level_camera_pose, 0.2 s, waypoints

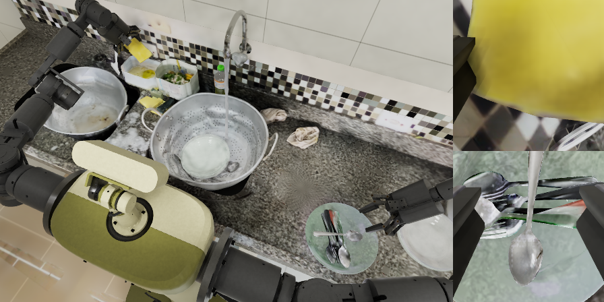R 432 891 303, -55 83 -5, -10 0 100, 48. L -406 869 1082, 17 85 49, -71 45 -54, 59. Camera 1088, 0 85 53, 100 0 0
R608723326445583495490500600048 L398717521517585549429545446059

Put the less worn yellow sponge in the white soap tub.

R608723326445583495490500600050 L399718520517586549429545445055
